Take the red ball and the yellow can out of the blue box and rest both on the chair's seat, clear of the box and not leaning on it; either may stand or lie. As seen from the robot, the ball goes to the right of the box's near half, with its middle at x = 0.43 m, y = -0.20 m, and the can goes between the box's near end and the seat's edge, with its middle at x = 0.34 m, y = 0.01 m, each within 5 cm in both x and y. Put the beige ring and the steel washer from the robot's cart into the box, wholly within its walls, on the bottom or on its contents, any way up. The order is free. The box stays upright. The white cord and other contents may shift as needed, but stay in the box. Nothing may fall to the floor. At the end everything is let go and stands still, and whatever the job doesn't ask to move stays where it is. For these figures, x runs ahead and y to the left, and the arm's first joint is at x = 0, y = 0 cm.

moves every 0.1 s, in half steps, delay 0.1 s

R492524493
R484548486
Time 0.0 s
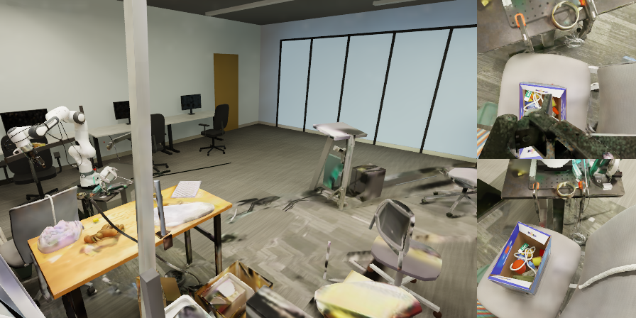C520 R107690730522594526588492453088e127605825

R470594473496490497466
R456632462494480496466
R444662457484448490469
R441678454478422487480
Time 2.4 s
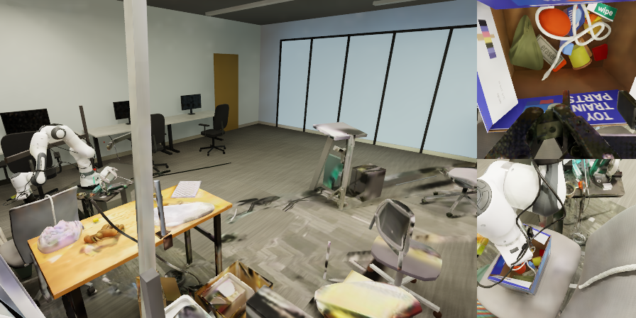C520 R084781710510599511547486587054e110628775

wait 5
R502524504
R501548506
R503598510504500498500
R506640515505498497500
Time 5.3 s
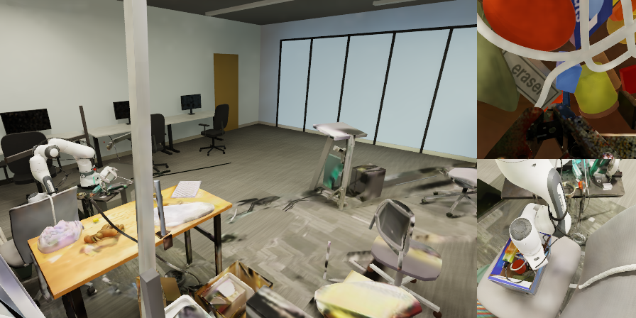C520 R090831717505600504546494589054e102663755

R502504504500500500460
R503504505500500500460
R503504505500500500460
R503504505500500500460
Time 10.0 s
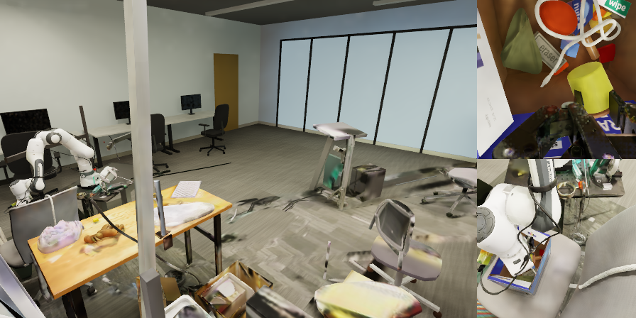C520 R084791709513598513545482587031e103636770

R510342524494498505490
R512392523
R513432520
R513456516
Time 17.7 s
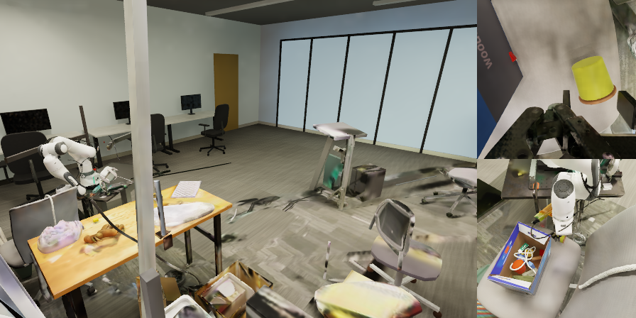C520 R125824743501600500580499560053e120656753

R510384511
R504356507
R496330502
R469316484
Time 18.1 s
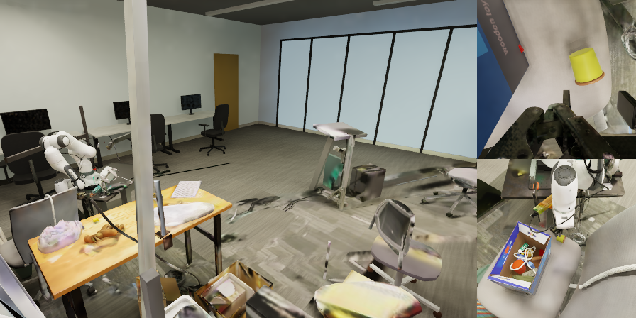C520 R125810743502600500580499560053e123641762

R446308469
R417328448
R398352433
R378394419510494511500
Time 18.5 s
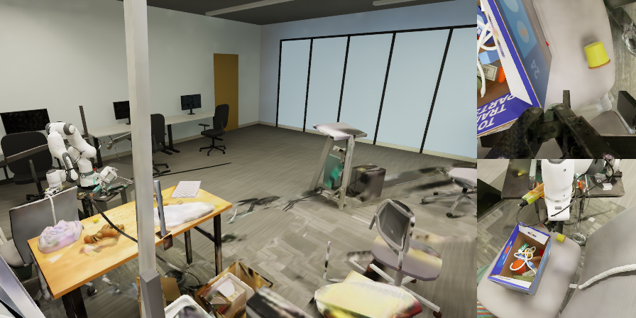C520 R116785736501600501581499559053e126621780

R360428407517486525500
R352464396526482538500
R352490387533482546500
R360518390530486541500
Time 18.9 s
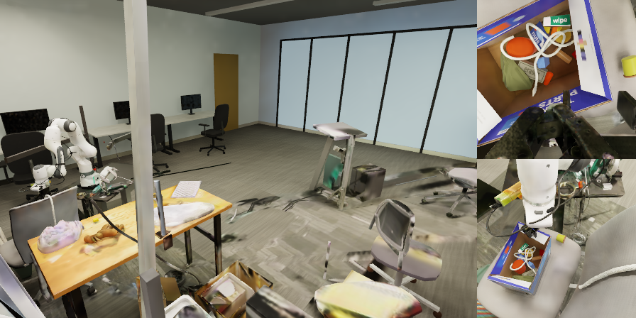C520 R096772724489599507577504563053e126616787

R367540393524490533500
R396562425517494520500
R421576455514496513500
R452562477510496506500
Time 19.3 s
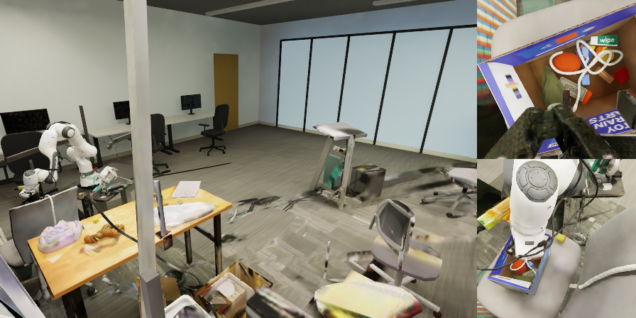C520 R080774711474596514573510567053e128624776

R470542486508496503500
R481522485
R488510486
R489506488
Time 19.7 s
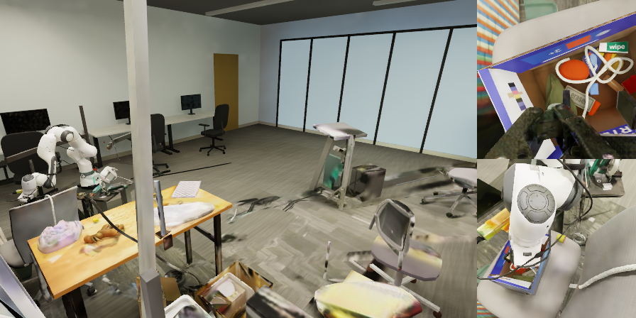C520 R076780711471594517573510568053e128630769

R491506491
R492508493
R495508496
R499506498
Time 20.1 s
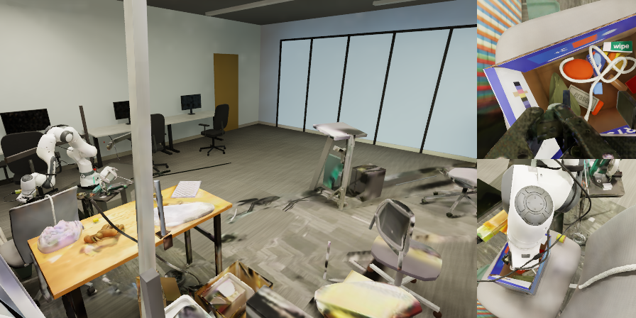C520 R075780709471594516572510568053e128631769

hold
R504500503
R504498503
R504498503
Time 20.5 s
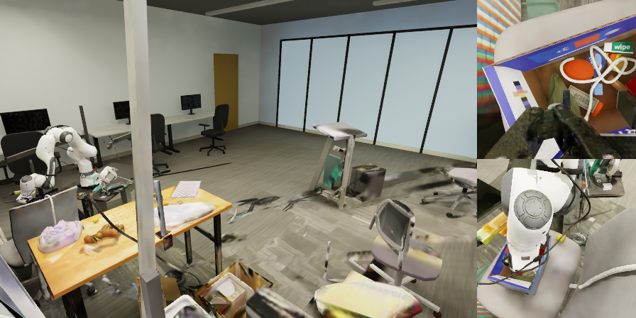C520 R074781709471594517572509569053e127632768

R501498502
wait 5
R496518505
R488540508
R476584515499500503500
R465624516
R460654514496498505500
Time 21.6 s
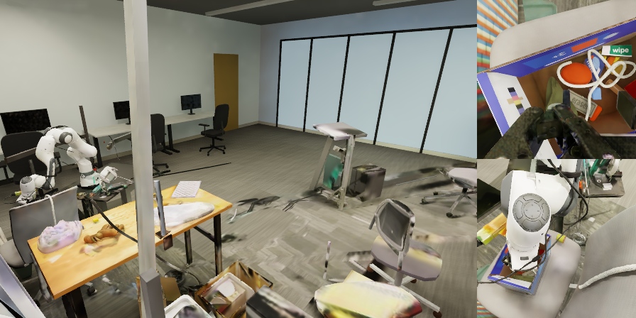C520 R073785711472594519572508569053e126635766

R458670510496498505500
R463658503494498505500
R470640495493500504500
R478604489491502505500
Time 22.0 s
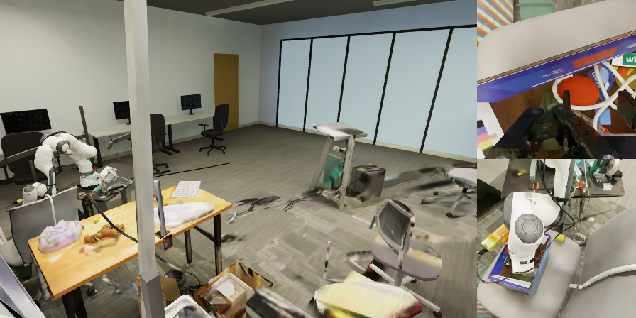C520 R068806716470594519571508570053e123648757

R486576482490502503500
R491554482490502503500
R494544485491504500500
R495540487491504500500
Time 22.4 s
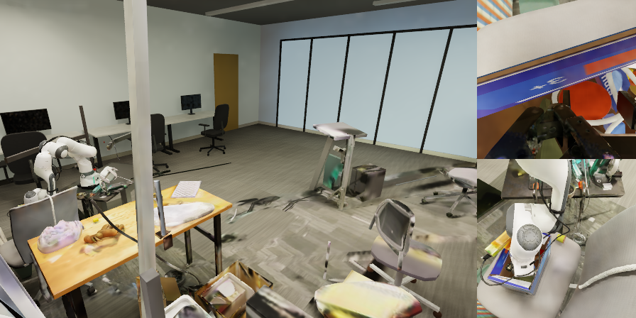C520 R065817716469593518570510570053e121658752

R496540488491504500500
R497542490491504500500
R498544492491504500500
R500536491492504502500
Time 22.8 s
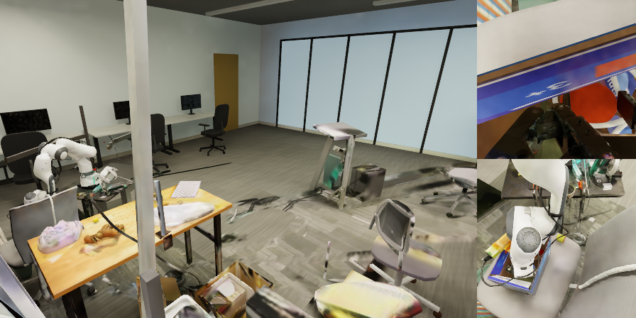C520 R065820715470594517571510570053e120662751

R501530493492502502500
R500522491492502502500
R500516491494502501500
R500512491494504501460
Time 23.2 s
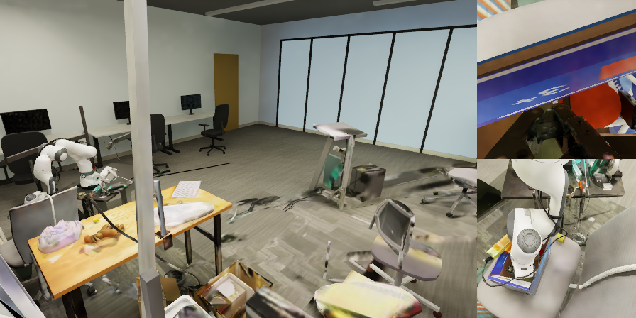C520 R065823716470594517571510570053e120664750

R501510493494504501460
R502510495494502501460
R503510496496502500460
R503510496496500500460
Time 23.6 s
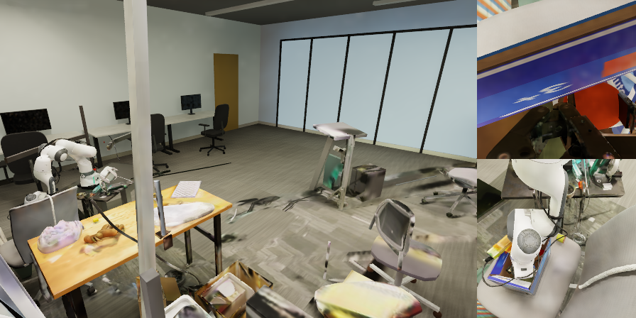C520 R065823715470594516572511569045e120664750

R503510496496500500460
R503510496
R503510496
R503510496
R503510496
R503510496
R503510496
R503510496
R503510496
R503510496
R503510496
R503510496
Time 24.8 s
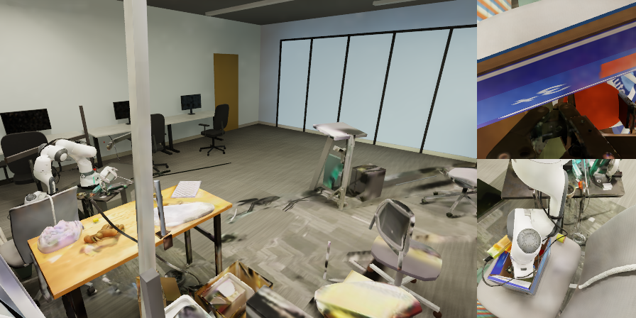C520 R065823715470594516572512569045e120664750

R503510496
R503510496
R503510496
R503510496
R503510496
R503510496
R503500496
R503490496
R503470496499498503490
R504450495500498504490
R505428497502496508490
R508406498505494511490
R516390501508492512490
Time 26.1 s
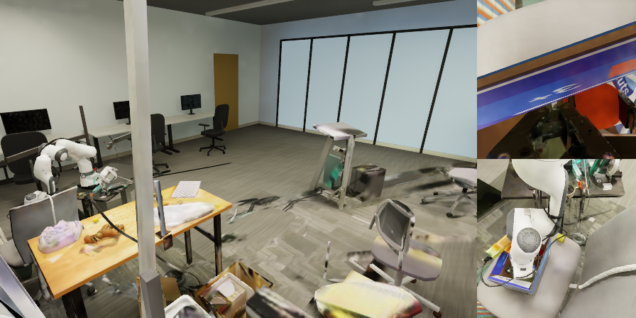C520 R064821713468594514571514569045e121663751

R522382507510494511490
R522386511511496508490
R520392517511496508490
R519400519510498506490
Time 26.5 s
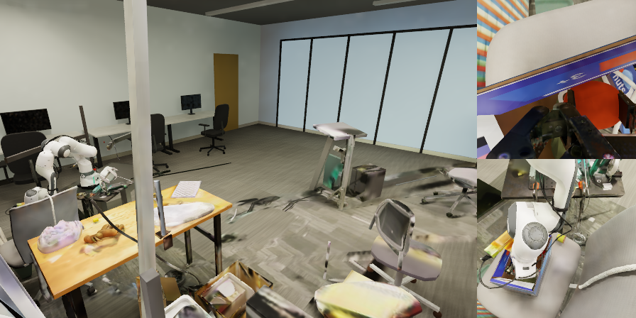C520 R065810710464592514568516572045e127655753

R517408520509498504490
R516406523509500504490
R515404524508500503490
R515394526508500503490
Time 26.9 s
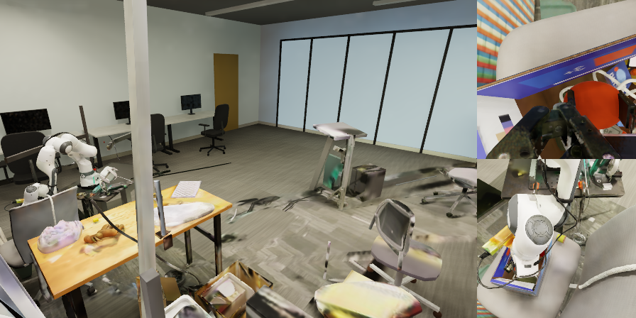C520 R067800709462591514567517573045e130647757

R517386525508502503490
R522374525508502503490
R523364524507502501490
R526350525506502499490
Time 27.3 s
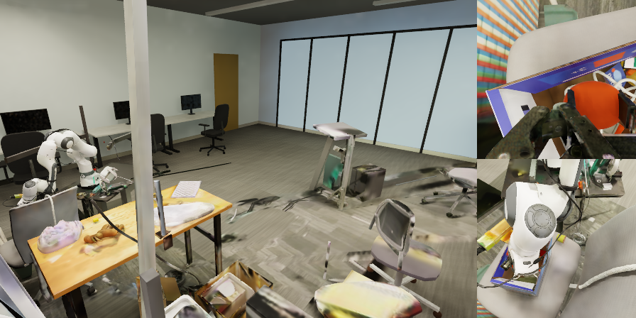C520 R068788708461591515567517572045e131639762

R527338527506502499490
R526352529506500499490
R525372532508500498490
R521414536508500498490
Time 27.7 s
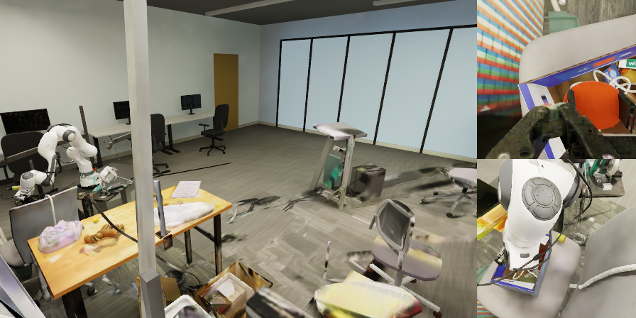C520 R070769706461591515568518572045e132628772

R515448537508500498490
R509472536508498498490
R507482535509498500490
R507484530507496501490
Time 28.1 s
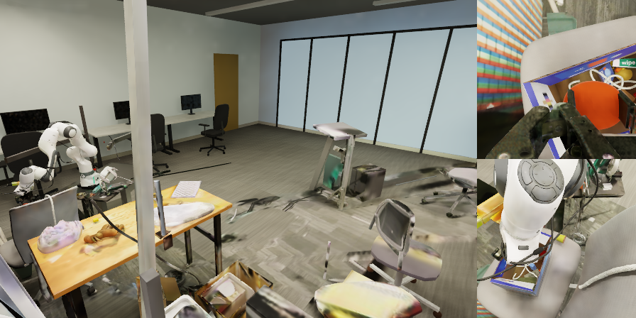C520 R071762707462591515569517571045e131623778

R506482529507496501490
R506482524506498499490
R506484515
R504488507
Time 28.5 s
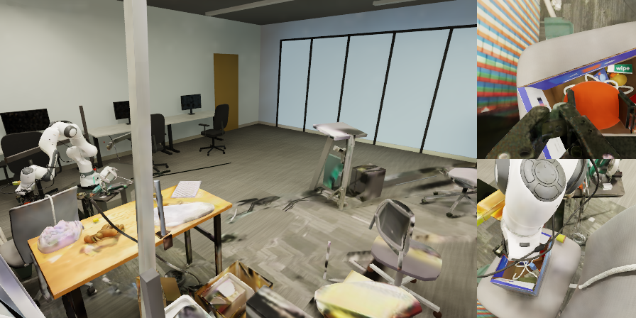C520 R072761710461591517568515572045e131622779

R501494502
hold
R497504499
R497504499
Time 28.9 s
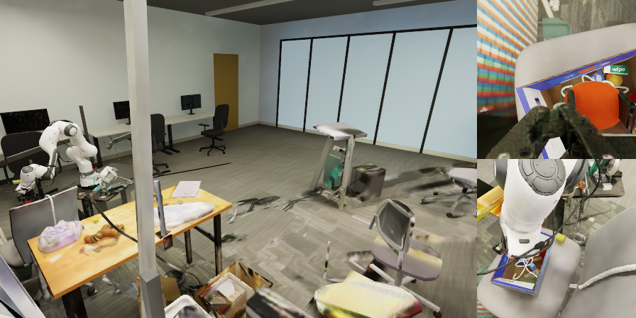C520 R072759711462591518568514572045e131620781

R498504496
R498504496
R498504496
R498504496
R498504496
R498504496
R495484503498504501490
R493462508496506500490
R472452546488534495490
R456444581479560490490
R443468621471592483490
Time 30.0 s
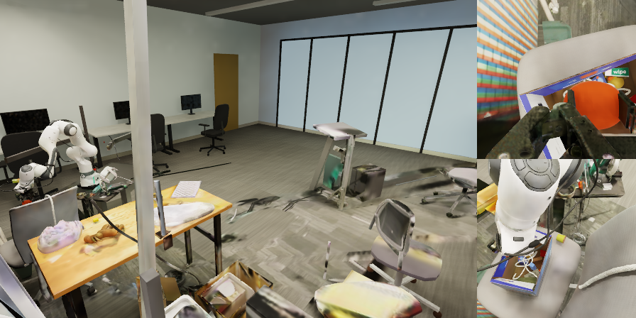C520 R069757713463591518572516567045e130619783

R439494644468612478490
R445542643470624477490
R453580623474630480490
R467620589480632483490
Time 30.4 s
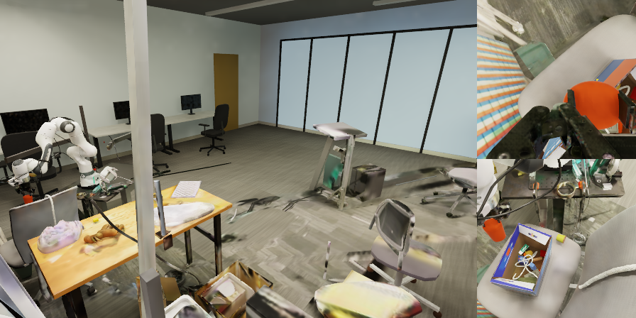C520 R058757733483596522597513519045e122616789

R473650561491632487490
R481674532502632490490
R481688512511630490490
R484696495520628490490
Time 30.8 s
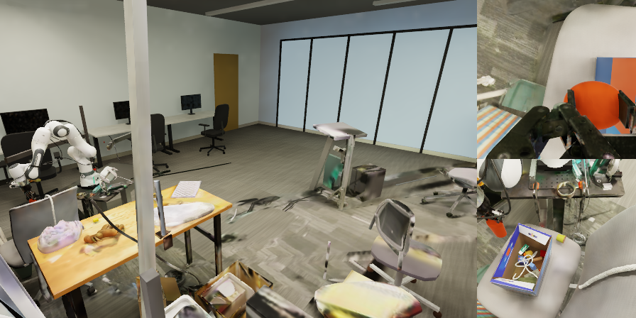C520 R055775746507598520589503454045e115624780

R489698488525624487490
R492696484523596488490
R493694481518570491490
R494664480511542495490
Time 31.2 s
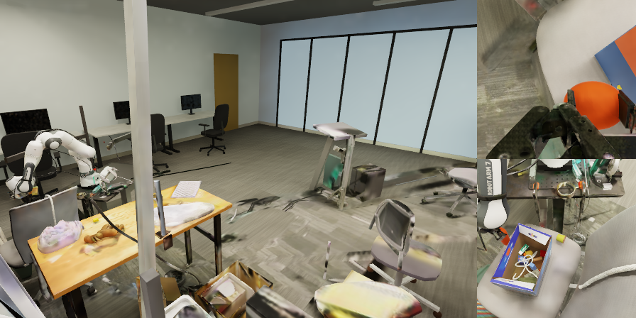C520 R055801747523595522553506415045e105644764

R497634481506526495490
R497594481501518497490
R496564479499514498490
R495536482497512499490
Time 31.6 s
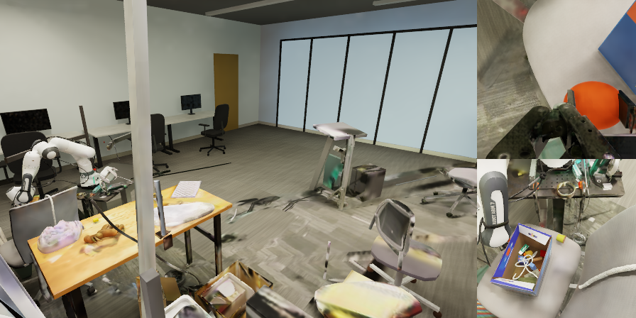C520 R055820747527593524544510411045e099660758

R496520484497512499490
R498512487497512499519
R502508490497510499519
R503508492497510499519
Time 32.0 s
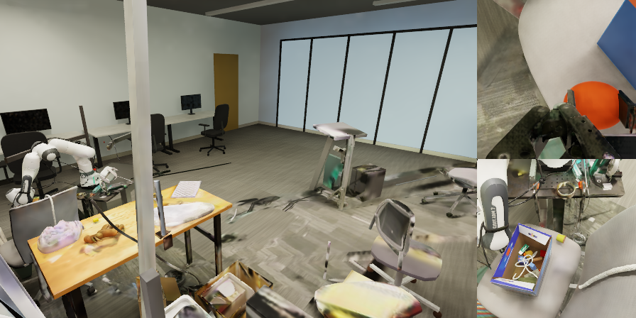C520 R054822745527593523544509411048e098663757

R504508494497510499512
R503508496499510498500
R501506497499506498500
R499506498
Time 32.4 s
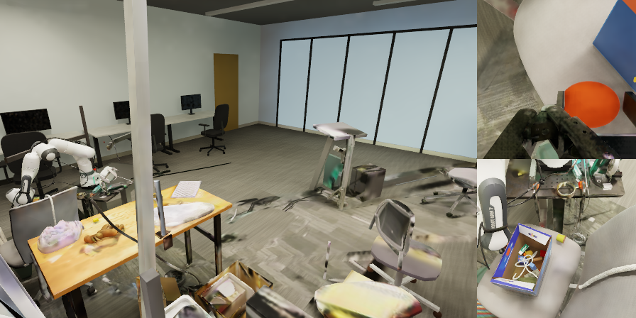C520 R054823745529593521540509409064e097664757

R499504498
R502502499
hold
hold
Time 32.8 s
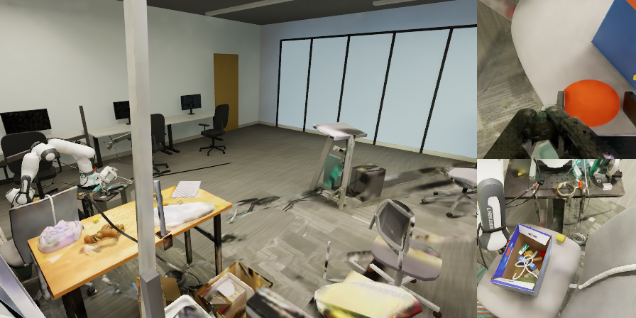C520 R054824745529593521539508408064e096664758

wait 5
R501486502
R501474502
R501462502
R501452502
R503428505500500500469
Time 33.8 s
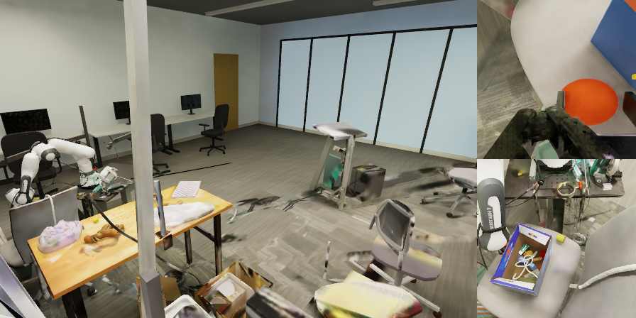C520 R054823744529593521540508409064e096663758

R506410508502500499469
R511370512502498495473
R516336514503496492483
R538310521500494482493
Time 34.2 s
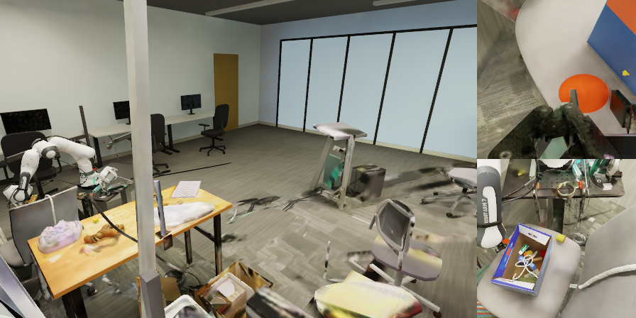C520 R052813743529593521540508409036e098656760

R561296527496492475500
R596304538492492466500
R623318547487492462500
R651344558482490460500
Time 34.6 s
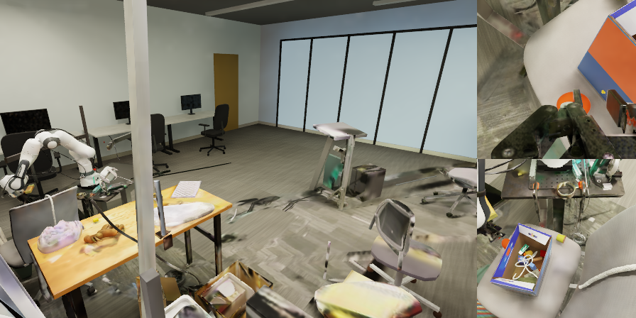C520 R059788743540589520542501409033e102639769

R668366565480488461500
R681388569481488463500
R690404569482488464500
R697418565486486469500
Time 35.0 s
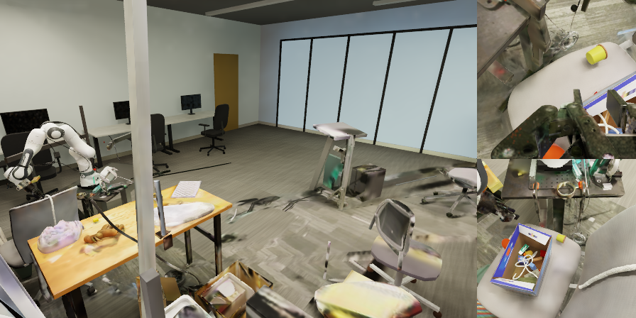C520 R080770750556581516544487411033e107624782

R698428562489486474500
R698440562496484479500
R698448562502482486500
R697458565508482494500
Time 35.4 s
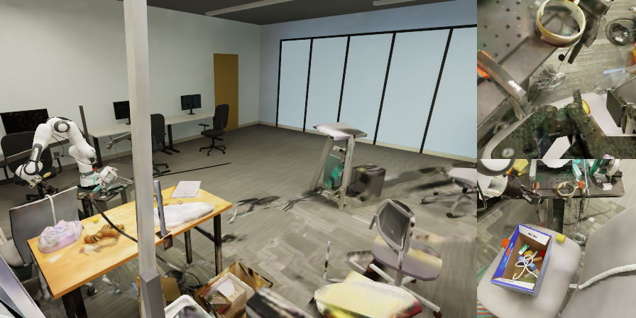C520 R108762758566573519548479415033e114615794

R696466566514482502500
R689476567517486511500
R682488566517488520500
R679498568515490524500
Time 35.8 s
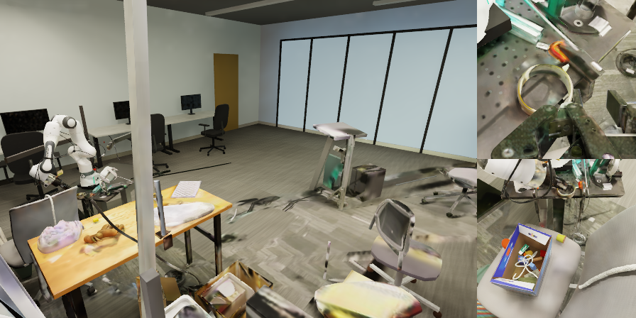C520 R137758767565569532555486418033e122610802

R675506570512490523500
R658522572507494519500
R642536571506496515500
R603566573502498513500
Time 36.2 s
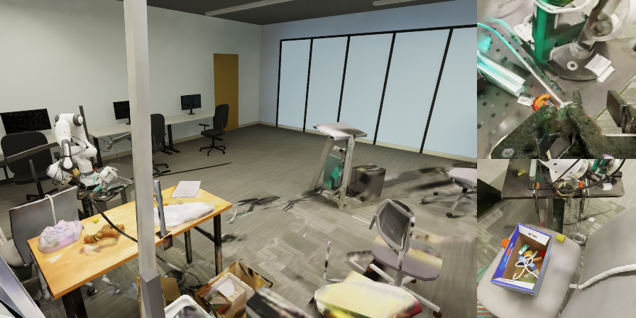C520 R165759776558570542561497421033e131608807

R571592574500500509500
R540596565499500507500
R522594556
R504568534
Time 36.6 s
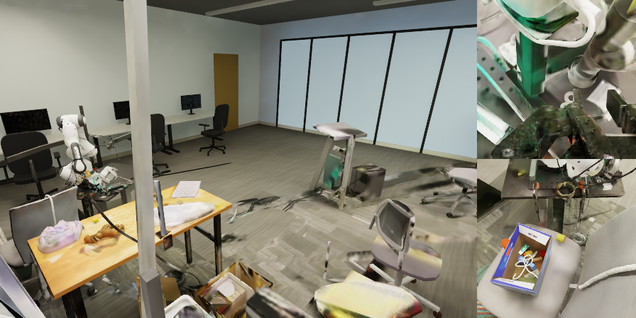C520 R179768785556571542560500420033e138610801

R496542518
R494522501496496502500
R493512495495496503500
R493508495495496503500
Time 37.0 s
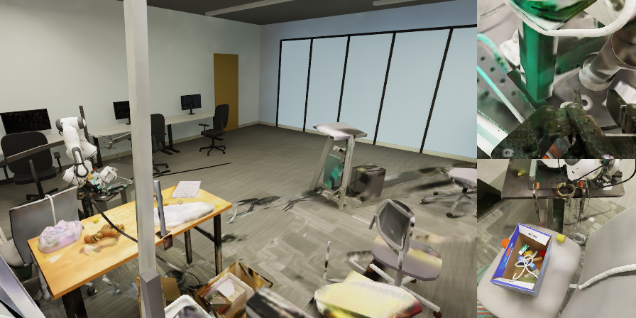C520 R180774789556571543560502420033e141614793

R492506497495496503500
R494506501495496503500
R496504505
R498502505
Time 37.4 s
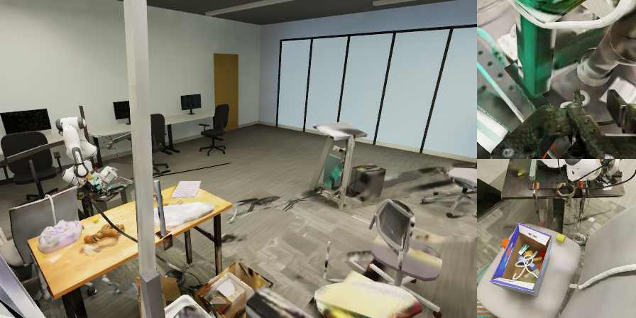C520 R179775788555572542561500421033e141614793

R498500505
R498500505
R497500504
hold
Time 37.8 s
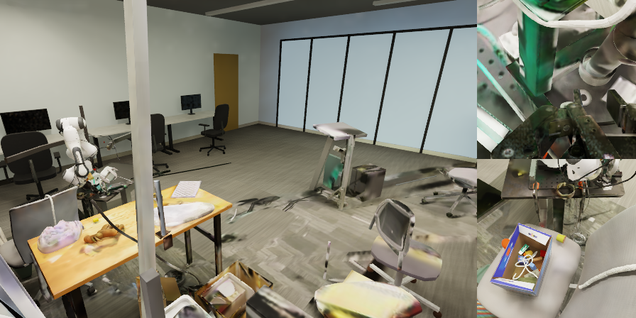C520 R179775788554573542562500421033e141614793

hold
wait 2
R504506503
R508514507
R508522512
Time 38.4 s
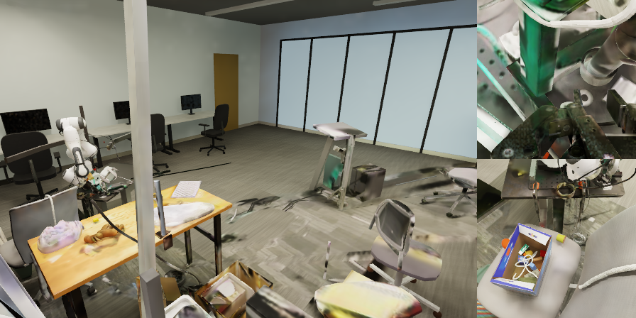C520 R179775789554573542561500421033e142614793

R510528515
R508528516
R508526512
R509522504
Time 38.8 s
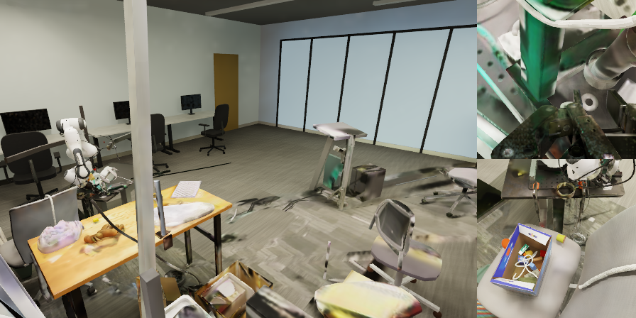C520 R180778791554573541561500421033e143615791

R509518500
R510516497
R510514497
R508512498
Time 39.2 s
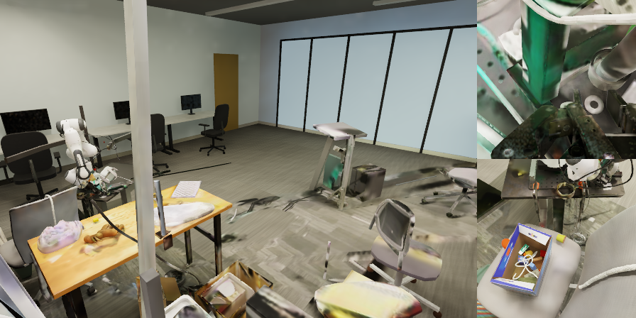C520 R181780792554573542561500421033e144617789

R507510496
R506508495
R506508495
R506508495
R506508495
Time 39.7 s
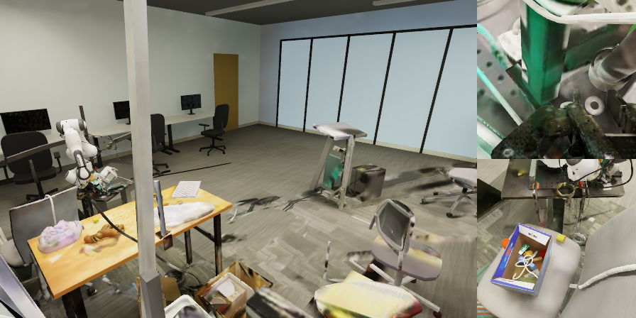C520 R181780792554573542561500421033e144617788

R504508495
R504508498
R502508499
R502508499
R502508499
R502508499
R502508499
R502508499
R502508499
R502508499
R502504499
R502500499
R502500499502500499467
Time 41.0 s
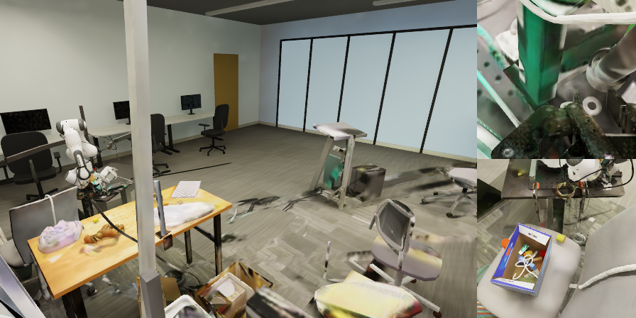C520 R181780792554573542561500421033e144617788

R502500499502500499467
R500496500502500499470
R498494501503500501480
R498494501503500501481
